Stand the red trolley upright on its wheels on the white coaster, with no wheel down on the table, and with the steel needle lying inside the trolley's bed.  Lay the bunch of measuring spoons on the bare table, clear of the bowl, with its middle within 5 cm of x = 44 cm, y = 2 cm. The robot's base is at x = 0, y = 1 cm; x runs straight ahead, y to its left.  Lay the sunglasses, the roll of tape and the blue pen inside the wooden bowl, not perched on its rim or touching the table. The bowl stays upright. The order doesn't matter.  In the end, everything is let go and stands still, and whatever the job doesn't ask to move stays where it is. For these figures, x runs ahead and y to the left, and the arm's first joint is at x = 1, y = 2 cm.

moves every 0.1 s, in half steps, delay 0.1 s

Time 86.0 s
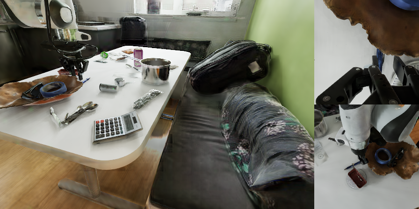C531 R403575430499600500401499513031e396436338

R508530510
R508528510
R506526509
R506528509
R506522511
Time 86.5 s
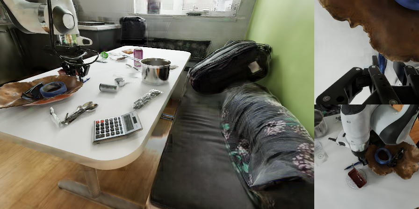C531 R403579430498600500401498514031e397439339

R506518511
R506512511
R506510509
R506508509
R505508507
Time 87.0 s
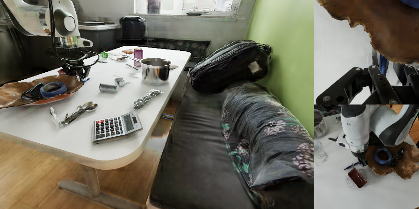C531 R404581431499600500401499514031e397440340

R501506506
R502504502
hold
hold
hold
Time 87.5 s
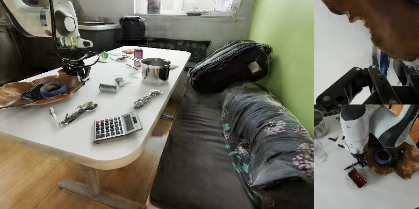C531 R404581432500600500401500514031e396441341

hold
R500500498500500502469
R500500498500500502469
R500502498500500502472
R499502496500500502482
R499502496500500502490
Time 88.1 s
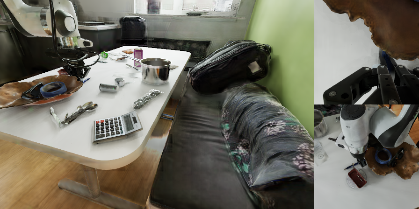C531 R404581432500600500401500514010e396441341

R499502496500500502490
R499502496500500502490
R499502496
R499502496
R499502496
R499502496
R513496498
R526492501
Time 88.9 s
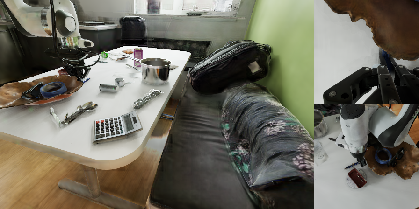C531 R405581432500600500401500514010e397441341

R542482504
R549472509
R544434512
R532398514
R522372512
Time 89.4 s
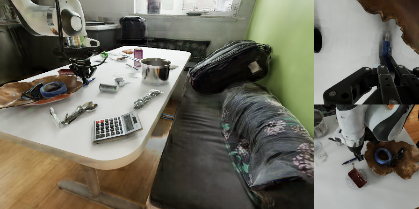C531 R413579431499600501401499514010e400440339

R515358507
R508386500
R499422496
R493456493
R489476492
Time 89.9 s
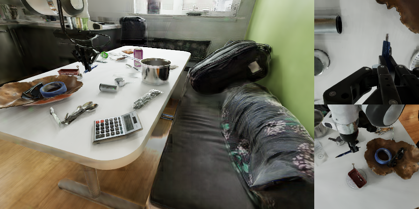C531 R417563434500600501401499514010e399434334

R489480492
R489480494
R491478494
R495480495
R497484495
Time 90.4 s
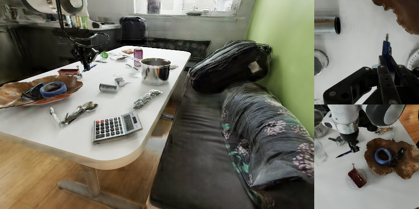C531 R416562433499600500401499514010e398433333

R499492496
hold
hold
R500506502
R501504504
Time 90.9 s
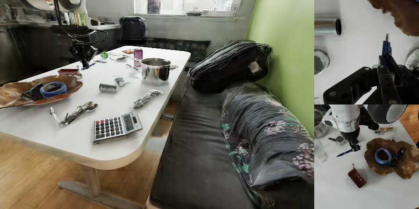C531 R415560432499600500401499513010e397431332

R501504504
R501502504
R501502504
R503502505
R503502505
R503502505
R501502506
R501502506
R501502506
R501500506
R501500506
R501502504
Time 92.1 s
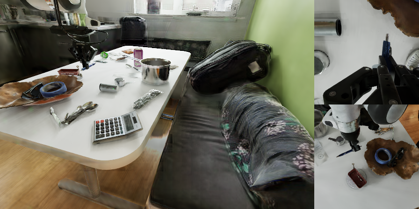C531 R415560432500600500401500513009e397431333

R501502504
R500504502
R500504502
hold
hold
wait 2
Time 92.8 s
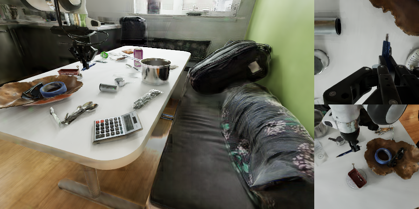C531 R415560433499600500401499514009e397431332

hold
R484498464500512502490
R469498427499524504490
R451496381497536506490
R444490345497542506490
R440482322495546503490
R436476309495546503490
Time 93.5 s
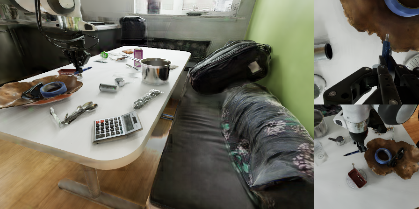C531 R409563422494600500405495530009e394427328

R433476304493546503490
R432476302493548503490
R440492314494544501490
R447506327494540499490
R466526367494528497490
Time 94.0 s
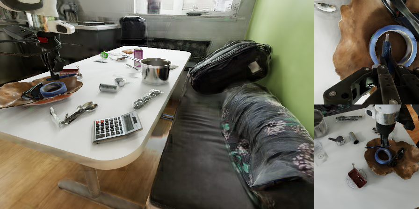C531 R397562395488599500418490556009e385414316

R481540407495518495490
R493544442497510495490
R499546463496504497490
R501544474
R495542481
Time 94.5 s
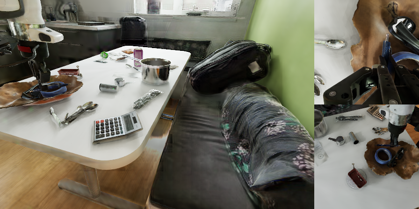C531 R394568383490599500424492564009e383412313

R495532485
R494524487
R496514489498500498514
R496508491498500498509
R496504491498500498509
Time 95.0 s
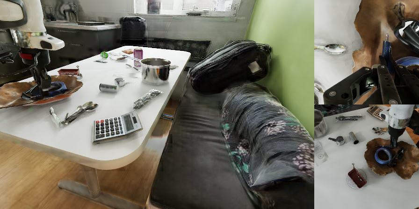C531 R394572382489599500424492565014e386415316

R496504489
R498504489
R498504487
R498504487
R496504489
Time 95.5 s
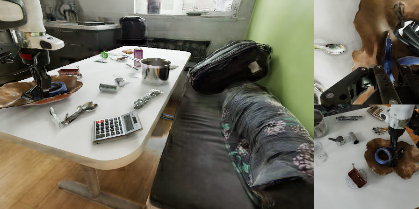C531 R394572383490599499424493565018e386415316

R496502489
R498502491
R499500496
hold
hold
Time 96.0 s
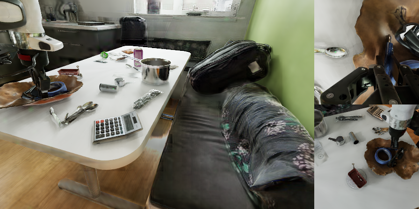C531 R393573381490599498424493565018e386414316

hold
R502460500
R502420498
R501376492
R502344480
R500336445498496489524
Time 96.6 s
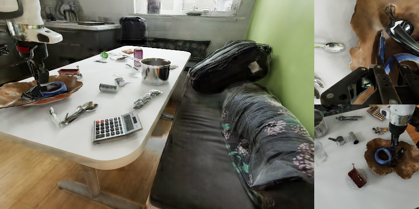C531 R393564383489599500425491566018e379411311

R494340413499494484524
R489360394500496480539
R487378386500496478529
R486416414501496484519
R488448443502496490509
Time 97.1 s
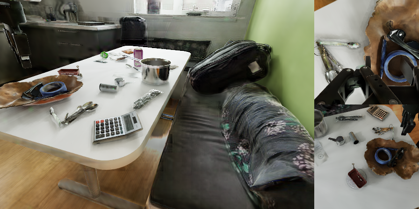C531 R393540372497600500424498565055e350404291

R490476468
R491492484
R489500492499498508500
R487500495499498508500
R490500500499498506500
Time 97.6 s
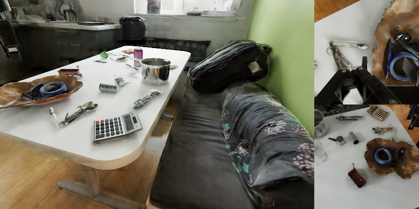C531 R393535367502600500424502565060e338406281

R493498503
R495496503
R497496504
R499496504
R501496504
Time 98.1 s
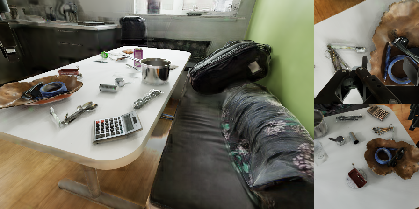C531 R392535366500600500423500564060e338406281

R501498504
hold
hold
hold
hold
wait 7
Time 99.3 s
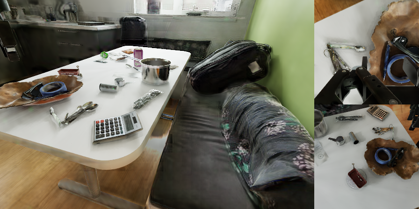C531 R392535367500600500423500564060e338406281

hold
hold
hold
hold
hold
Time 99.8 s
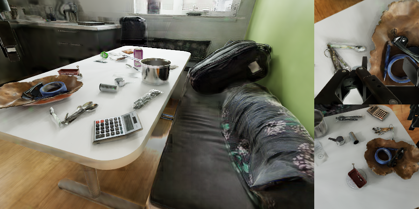C531 R392535367500600500423500564060e338406281

done
